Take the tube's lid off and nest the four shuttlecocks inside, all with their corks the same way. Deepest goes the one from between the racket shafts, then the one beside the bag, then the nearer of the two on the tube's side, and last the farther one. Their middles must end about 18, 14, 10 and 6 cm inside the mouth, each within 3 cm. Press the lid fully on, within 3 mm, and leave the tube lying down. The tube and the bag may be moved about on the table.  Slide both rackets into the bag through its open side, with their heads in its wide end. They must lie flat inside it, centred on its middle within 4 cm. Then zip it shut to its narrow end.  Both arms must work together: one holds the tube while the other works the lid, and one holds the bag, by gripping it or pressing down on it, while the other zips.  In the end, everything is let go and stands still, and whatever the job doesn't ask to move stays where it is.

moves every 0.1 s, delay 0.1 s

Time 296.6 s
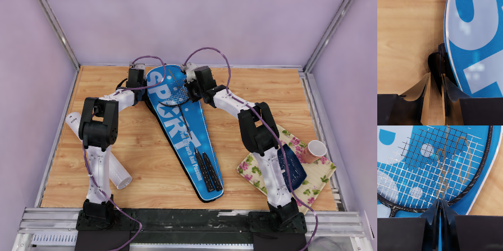C560 R500734431451560563578499562000 L445742437498569572600500503013

R503511493496500498500 L499497502
R502511492496500498500 L499497501
R502511492496500498500 L499497501
R502511492496500498500 L499497501
R502511492496500498500 L499497501
R502511492496500498500 L499497501
R502511492496500498500 L499498501
R502511492496500498500 L499497501
R502511492496500498500 L499497501
R502511492496500498500 L499498501
R502511492496500498500 L499497501500500501487
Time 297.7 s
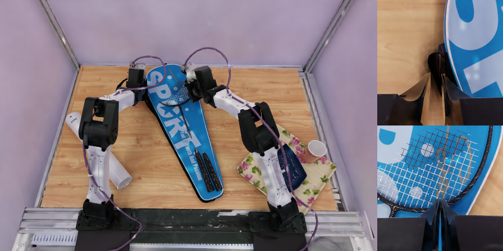C560 R500734431451560563578499562000 L445742438498569573600500503013

R502511492496500498500 L499498500500500501487
R502511492496500498500 L497498500500499501493
R502511492496500498500 L493498500500498502500
R502511492496500498500 L494498500
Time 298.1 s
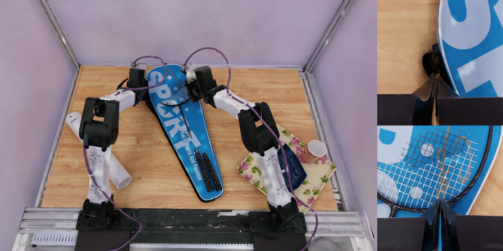C560 R500734431451560563578499562000 L447741438500568573600498501000

R502511492496500498500 L494499500
R502511492496500498500 L494499500
R502511492496500498500 L494499500
R502511492496500498500 L497499500
R502511492495500498500
R502511492495500498500 L502499499
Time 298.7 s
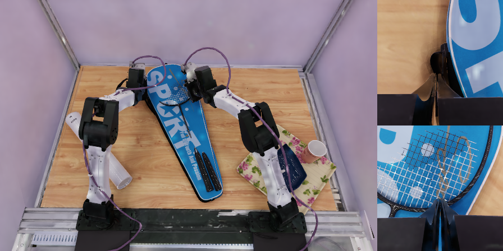C560 R500734431451560563578499562000 L444741438497568574600501504000

R502511492495500498500 L504501498
R502511492495500498500 L509506492496503498500
R502511492495500498500 L512508490495503498500
R502511492495500498500 L511508490495503498500
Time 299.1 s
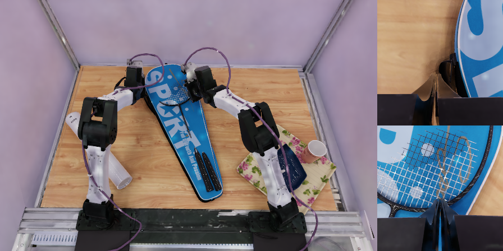C560 R500734431451560563578499562000 L442739441495565576600501506000

R502511492495500498500 L509508490495503499500
R502511492495500498500 L507507492496502499500
R502511492495500498500 L506505494497502499500
R502511492495500498500 L505504496
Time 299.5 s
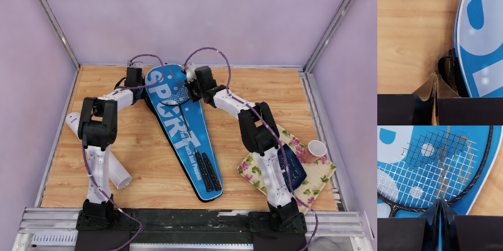C560 R500734431451560563578499562000 L443740439496567574600501505000

R502511492495500498500 L504502497
R502511492495500498500 L502501498
R502511492495500498500
R502511492495500498500
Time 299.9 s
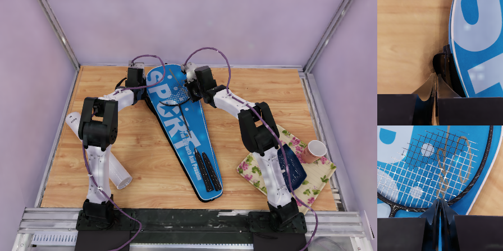C560 R500734431451560563578499562000 L444741438497568573600500503000

R502511492495500498500
R502511492495500498500
R502511492495500498500
R502511492495500498500
R502511492495500498500
R502511492495500498500
R502511492495500498500
R502511492495500498500
R502511492495500498500
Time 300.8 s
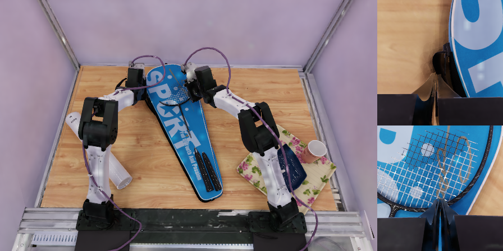C560 R500734431451560563578499562000 L444741438497569573600501503000

R502511492495500498500
R502511492495500498500 L500498501
R502511492495500498500 L501498498501500500514
R502511492495500498500 L502498495501500500512
R502511492495500498500 L503497493501500500511
R502511492495500498500 L506497495
